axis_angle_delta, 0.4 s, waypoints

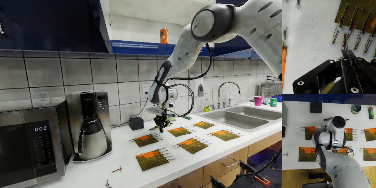R 601 64 55, 0 2 -100, 95 32 1, 6. Camera -46 487 424, 91 -39 -13, -40 -91 -5

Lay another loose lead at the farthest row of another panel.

position: 4.3 -6.1 -0.9; rotation: -0.07 0.05 -1.00 14.3; gripper: 0.0
